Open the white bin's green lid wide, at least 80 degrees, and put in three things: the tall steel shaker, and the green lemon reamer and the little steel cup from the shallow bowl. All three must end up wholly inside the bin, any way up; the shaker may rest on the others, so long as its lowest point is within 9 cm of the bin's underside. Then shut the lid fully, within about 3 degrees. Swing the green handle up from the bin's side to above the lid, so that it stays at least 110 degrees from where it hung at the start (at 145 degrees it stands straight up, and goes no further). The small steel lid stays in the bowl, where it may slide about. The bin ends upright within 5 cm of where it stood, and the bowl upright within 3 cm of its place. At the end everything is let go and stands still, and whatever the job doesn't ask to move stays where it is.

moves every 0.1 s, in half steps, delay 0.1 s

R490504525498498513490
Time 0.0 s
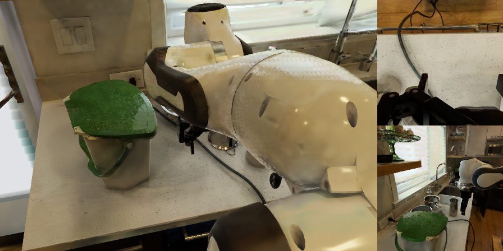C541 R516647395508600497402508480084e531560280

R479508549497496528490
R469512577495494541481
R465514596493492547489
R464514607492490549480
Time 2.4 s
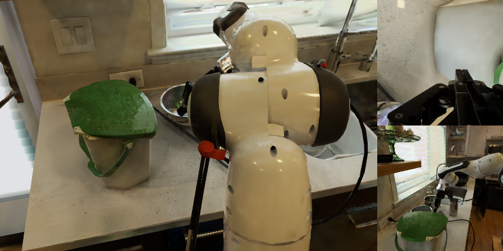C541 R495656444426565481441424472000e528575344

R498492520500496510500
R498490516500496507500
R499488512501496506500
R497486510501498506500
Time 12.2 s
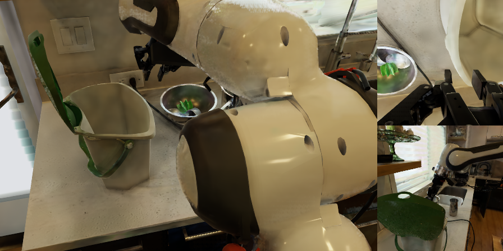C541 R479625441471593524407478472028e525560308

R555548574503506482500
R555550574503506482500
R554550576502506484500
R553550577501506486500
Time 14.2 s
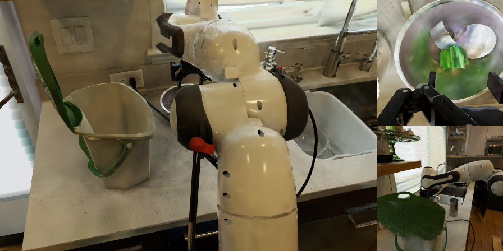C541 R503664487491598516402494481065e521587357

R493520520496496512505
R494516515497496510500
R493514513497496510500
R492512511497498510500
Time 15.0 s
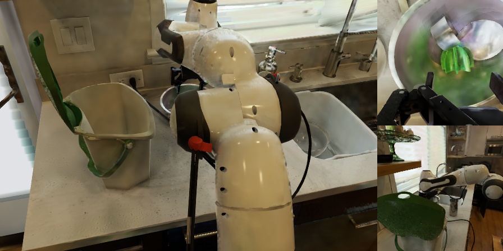C541 R503671490490598515402493481070e521593361

R491498509500498510500
R491496509500498510500
R491496509500498510500
R491496509500498510500
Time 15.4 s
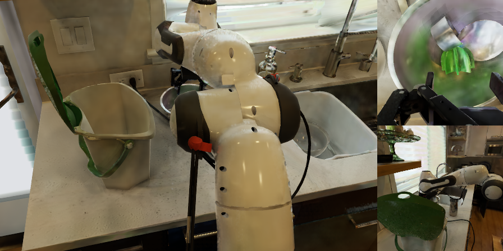C541 R503672490490598514402493481070e521593362

R495496506499496509500
R499498504498498506500
hold
hold
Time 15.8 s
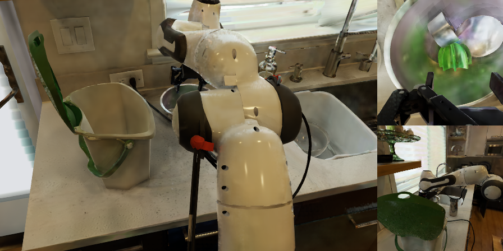C541 R502671492486598515403489480070e522594363

R497500498
R497500498
hold
hold
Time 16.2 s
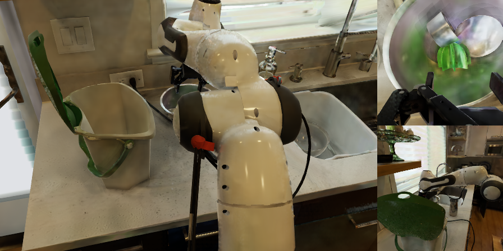C541 R502671492485598514403488480070e522595363

hold
R496520509
R489540522501502498500
R485556528
R482564532
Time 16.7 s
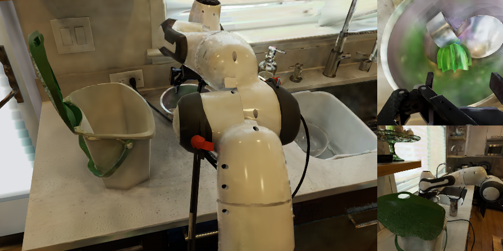C541 R501674492485598513403488480070e522597364

R485550528503504500500
R487540528504504501500
R490532525506506499500
R490526520506506499500
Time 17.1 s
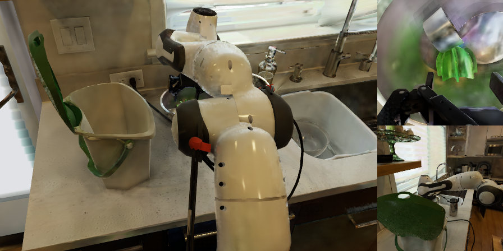C541 R500682494485598512403488479070e521602367

R491520516506506499500
R492518511504504498500
R493516510504504498500
R493516507504504498500
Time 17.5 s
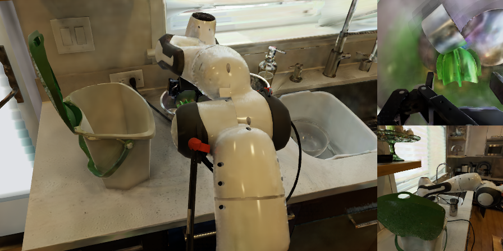C541 R499686495485598512403488480070e521604368

R494518505506504499500
R495520504506504499500
R496516502504504498500
R496512499
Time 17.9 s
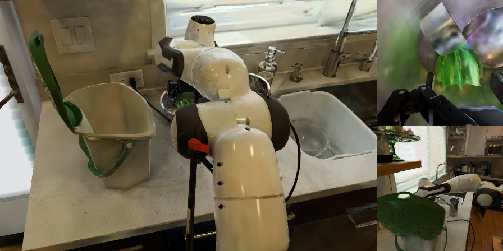C541 R499688495485598512403488480070e521605369

R496506499
R497502500
R497502500503504500500
R497502500503504500500
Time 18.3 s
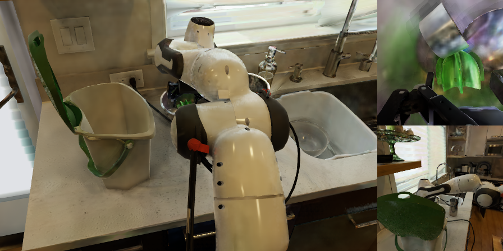C541 R498689495485598512403488480070e521606369

hold
hold
R501500496
R504496495501502498460
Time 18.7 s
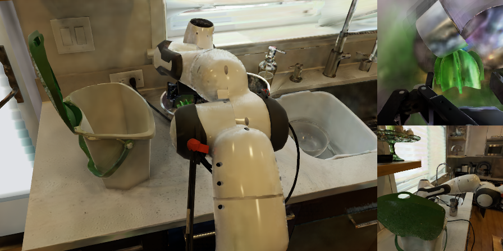C541 R498690496485598514403488481070e521606369

R504494495501500498460
R504494495501500498460
R504494495498500499460
R505496496498500499460
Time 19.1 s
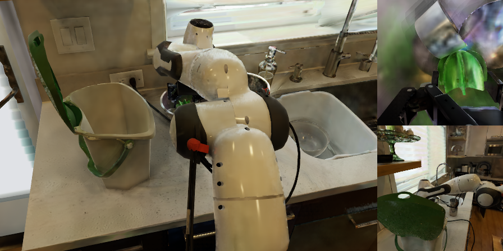C541 R498689496485598514402488481058e520605369

R504500498498500499460
R504502498
hold
hold
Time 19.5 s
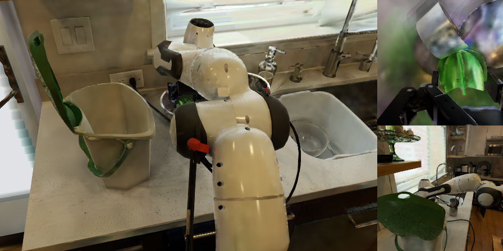C541 R498689495485598514402488482058e521604368

hold
hold
hold
hold
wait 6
